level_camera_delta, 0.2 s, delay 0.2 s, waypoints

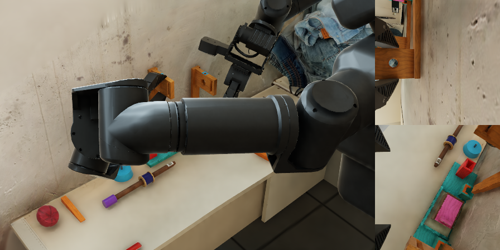R 88 788 1026, -31 94 -15, 29 24 93, 108. L -69 673 1034, 44 1 90, 0 -100 1, 52. Camera 904, 0 61 79, 100 0 0

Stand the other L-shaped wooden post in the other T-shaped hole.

R500500500500500500499 L497500505501500500480
